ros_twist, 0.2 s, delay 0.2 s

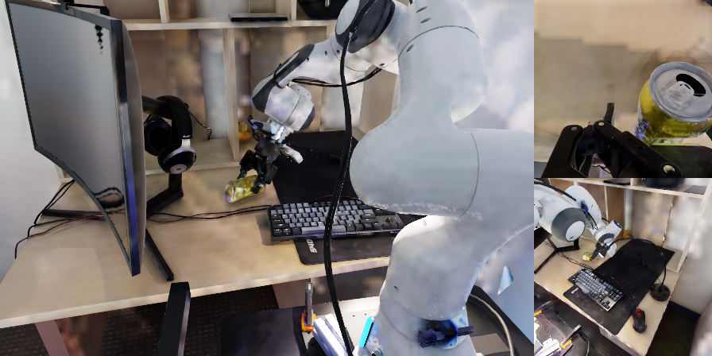R 622 204 27, -24 54 -81, -91 -41 0, 88. Camera -343 291 579, 87 -14 -47, -16 -99 0

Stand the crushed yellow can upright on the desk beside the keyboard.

twist: {linear: {x: -0.007, y: -0.022, z: 0.001}, angular: {x: 0.00, y: 0.00, z: 0.00}}
gripper: {position: 0.088}
